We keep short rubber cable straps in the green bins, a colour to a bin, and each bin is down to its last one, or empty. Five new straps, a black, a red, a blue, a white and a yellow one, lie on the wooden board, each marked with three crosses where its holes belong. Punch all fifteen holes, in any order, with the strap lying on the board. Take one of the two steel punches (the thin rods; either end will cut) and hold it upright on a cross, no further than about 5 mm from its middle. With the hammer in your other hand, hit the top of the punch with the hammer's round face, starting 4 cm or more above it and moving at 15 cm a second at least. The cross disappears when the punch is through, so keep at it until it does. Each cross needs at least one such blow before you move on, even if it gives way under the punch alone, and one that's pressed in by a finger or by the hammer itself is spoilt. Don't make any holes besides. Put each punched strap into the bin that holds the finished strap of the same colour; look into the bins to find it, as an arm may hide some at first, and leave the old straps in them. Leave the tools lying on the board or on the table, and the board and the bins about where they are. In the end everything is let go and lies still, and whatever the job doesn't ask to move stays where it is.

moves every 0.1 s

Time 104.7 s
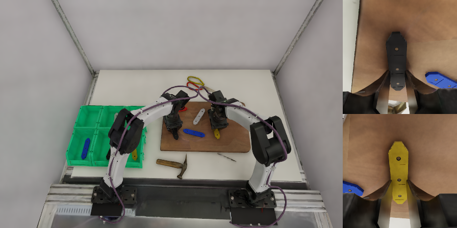C558 R550735371497596527599500513025 L495735370496599517595499532024

R499506495498500500476 L501504501500500500477
R499506495498500500476 L501504501500500500477
R499497497501500501490 L502495502502500499490
R498487500504500502490 L503486503504500497490
R497475502507500504490 L504474505506500495490
R496464504510500505490 L505462506509500493490
R495452506514500506490 L506450507511500490490
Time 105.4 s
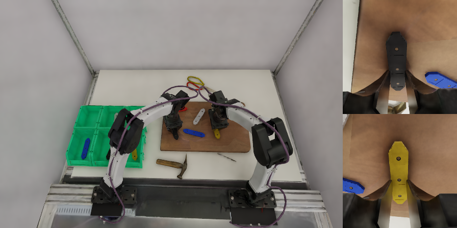C558 R549732371495595531599501513025 L495735370496598517595498532024

R495444507516500507490 L507439508514500489490
R484454502512501505490 L497430504512502490490
R472468497506502503490 L487429498508503493490
R472482495501502501490 L484443495505503496490
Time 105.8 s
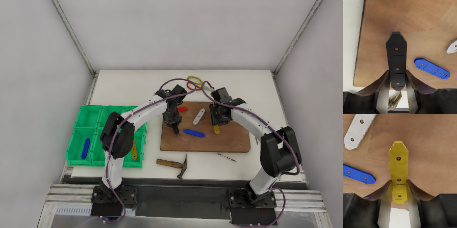C558 R546722371491591540599504513025 L494723372503596526595489531024

R465487494499503500490 L475451489502504499490
R463490496499505500490 L471456485501506499490
R459493495498507499490 L464456481500507499490
R455493493497506499490 L458457478500507499490
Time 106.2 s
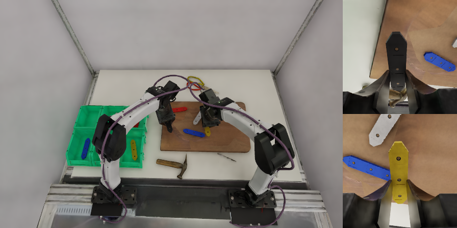C558 R536722369491592537599505512025 L488717371503596526595490528024

R455492493498507498490 L456463475499508500490
R457491493498508498490 L457470473499509500490
R458492492498508498490 L458476473498510500490
R458492492497508498490 L458479473498510500490
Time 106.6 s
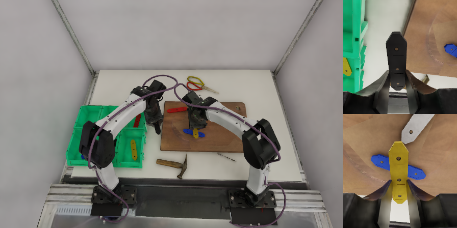C558 R522723367493594534600504508025 L474712367502597524597492524024

R459493491497508498490 L459480475499509500490
R459493490497507497490 L459481474500509500490
R459494489497507497490 L459482474500510499490
R459494488497507497490 L460482475500510499490
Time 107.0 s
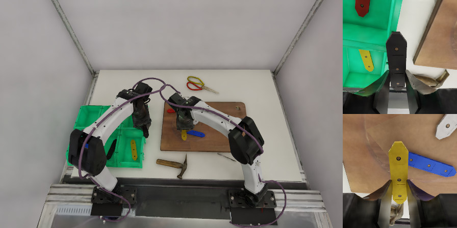C558 R508724364495595530600504504025 L461711362501598522598495520024

R461498488497507497490 L460483476500510499490
R464502488497507497490 L461484476499510500490
R475511490497506496490 L461485474499511500490
R484519492498506496490 L462485474499511500490
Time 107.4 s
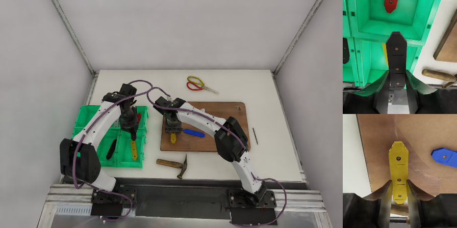C558 R495727362497597526600503499025 L447710358500598521599497516024

R494518494499505497490 L462486473499511500490
R498514497501503498490 L463486474499511500490
R498505499503502499490 L463487474499511500490
R498501499503501499490 L464488474499512500490
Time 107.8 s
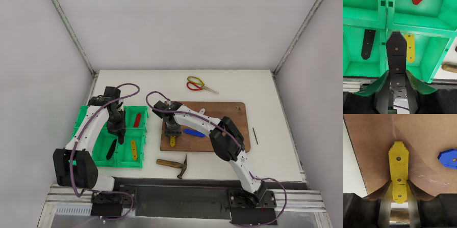C558 R494734360500597523600501496025 L434710354499598519599499511024

R497497500503500499516 L464489474499512499490
R498497500503500499516 L466488474499512499490
R498496499503500499515 L479489479500510499490
R499496499 L483490480500510499490
